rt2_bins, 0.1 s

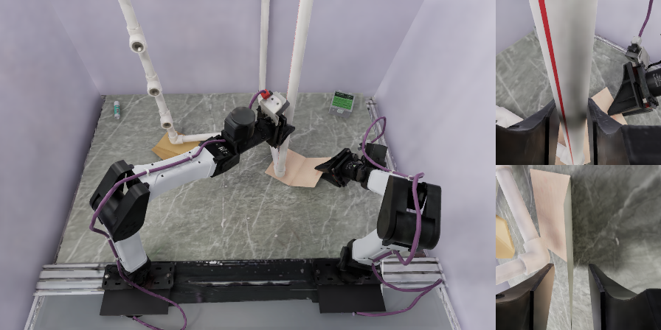R 325 -271 68, 64 43 -64, -38 -55 -74, 33. L 352 -128 283, 58 -81 -10, -81 -58 6, 25. Camera -183 12 944, 52 -3 -85, -2 -100 2

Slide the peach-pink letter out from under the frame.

0 128 128 128 128 128 128 157 129 129 128 128 128 129 255
